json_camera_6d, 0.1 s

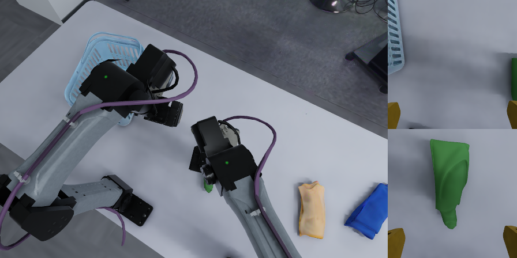R 65 95 647, 6 11 99, 97 24 -9, 86. L -99 -52 635, 9 5 99, 95 28 -10, 89. Camera 803, 0 -38 -92
{"right": {"position": [0.065, 0.095, 0.647], "rotation": [0.245, -0.965, 0.089, 0.968, 0.238, -0.086], "gripper": 0.086}, "left": {"position": [-0.099, -0.052, 0.635], "rotation": [0.286, -0.958, 0.026, 0.954, 0.283, -0.097], "gripper": 0.089}}

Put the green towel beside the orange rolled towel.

{"right": {"position": [0.060, 0.099, 0.689], "rotation": [0.266, -0.959, 0.093, 0.960, 0.256, -0.112], "gripper": 0.086}, "left": {"position": [-0.118, -0.074, 0.607], "rotation": [0.467, -0.879, -0.092, 0.857, 0.476, -0.196], "gripper": 0.090}}
